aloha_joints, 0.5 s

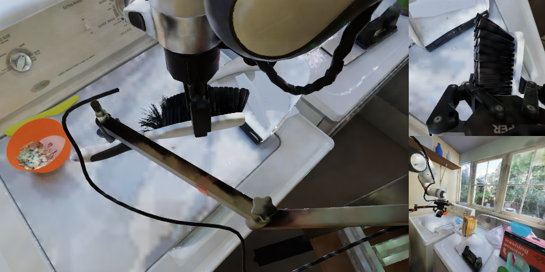R joints 17 22 43 -112 -10 124 -19, 506 -302 127, 1 14 -99, 12 98 14, 72. Camera 566 -62 533, -13 -44 -89, -96 28 0
[0.296, 0.378, 0.748, -1.956, -0.178, 2.172, -0.338, 0.85]

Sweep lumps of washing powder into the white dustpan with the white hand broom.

[0.298, 0.408, 0.765, -1.933, -0.199, 2.160, -0.430, 0.38]
